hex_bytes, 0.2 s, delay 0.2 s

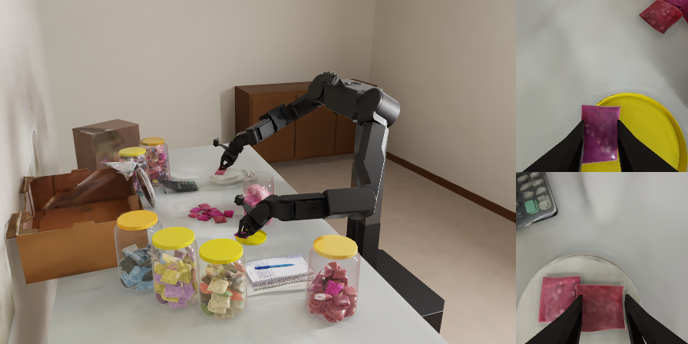R -172 751 2131, -54 84 6, 10 0 100, 41. L -54 777 1495, -55 77 31, 50 1 87, 30. Camera 809, 0 34 94, 100 0 0

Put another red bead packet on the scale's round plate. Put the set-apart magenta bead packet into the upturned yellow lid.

7FD8057FE800800800B187FC7F57FF806800805CC4
